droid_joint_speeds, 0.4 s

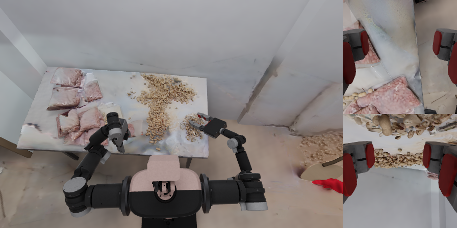R joints -85 80 -103 109 40 -55 -31, 593 -228 73, 65 60 -47, -67 74 2, 82. L joints -144 -91 140 -103 -50 134 31, 381 296 116, 4 6 -100, -96 29 -2, 106. Camera -103 -20 1335, 51 -2 -86, -3 -100 0

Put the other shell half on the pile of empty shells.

[-0.24, -0.04, 0.00, 0.41, 0.00, -0.12, 0.04, 0.00, 0.00, 0.00, 0.00, 0.00, 0.00, 0.00, 0.00, 0.00]
